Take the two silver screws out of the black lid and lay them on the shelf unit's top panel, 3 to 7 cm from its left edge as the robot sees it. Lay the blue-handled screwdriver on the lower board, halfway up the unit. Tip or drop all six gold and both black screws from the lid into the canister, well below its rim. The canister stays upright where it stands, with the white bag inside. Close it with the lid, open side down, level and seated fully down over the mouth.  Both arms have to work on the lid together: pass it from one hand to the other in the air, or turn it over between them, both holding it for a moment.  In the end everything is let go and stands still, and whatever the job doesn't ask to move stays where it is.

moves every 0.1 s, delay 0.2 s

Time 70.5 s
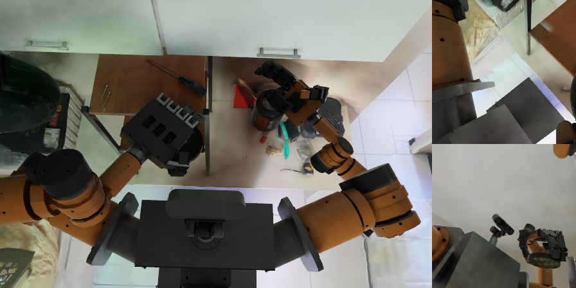C569 R562719376461422450592473471135e659789300 L478701323489599489497510599097e375643277

R478502436488471511500 L519502499499503500500
R472501438487472511500 L513501499
R466501440486472510500 L508501499500502500500
R455499448485476507500 L504501500
R446498456485479505500e453515501 Le501502494
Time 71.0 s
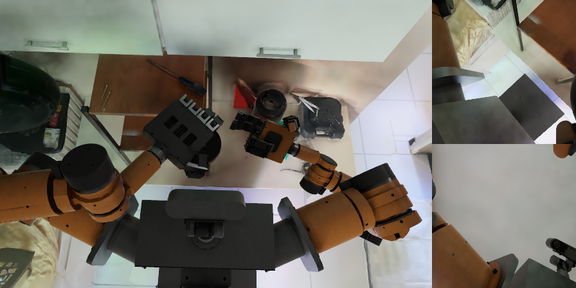C569 R547720341510408462595497531134e655790296 L489702322489599489503511599097e383643279

R440497470488485502500 Le501502493
R435497483491492498500
R444497491495496497500
R454497497498499497500
R469497499499500498500
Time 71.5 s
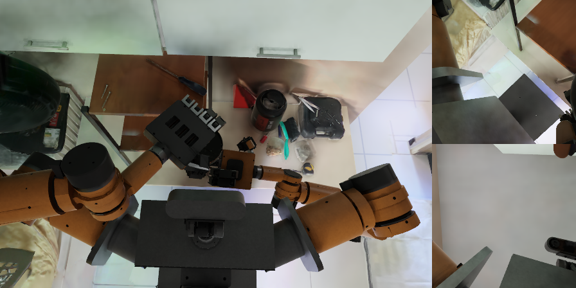C569 R515720326521403489583512555135e631796300 L490702322489599490504511599097e383643278

R482497499499500498500
R492499499
hold
hold
hold
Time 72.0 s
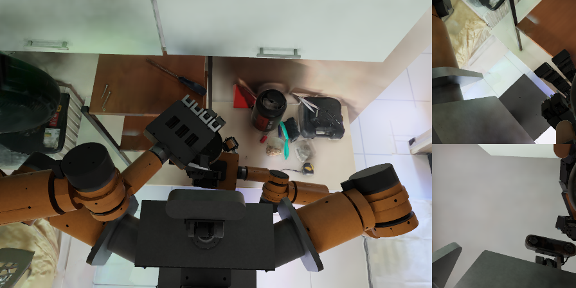C569 R503719325518402491583510555135e620796303 L490702322489599490504511599097e383643278

R498497500
R496494501
R494486501501500499500
R492480500
R495481499
R498483499
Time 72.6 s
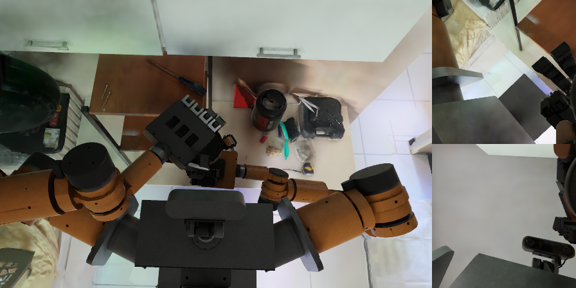C569 R501715326517402491583509555135e618795307 L490702322489599490504511599097e383643278

R499487499
R500491499
R500496500
Re501498506
Re501499505
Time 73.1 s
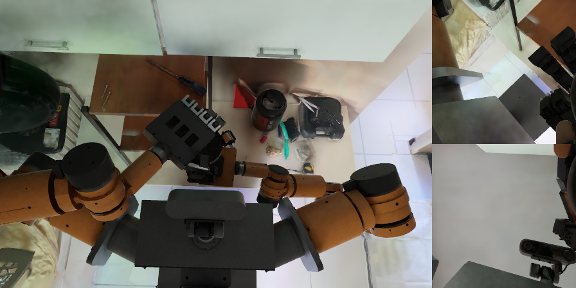C569 R500708326517402490583509555135e615793313 L490702322489599490504511599097e383643278

hold
hold
hold
R500500500500500499461
R500500500500500499461
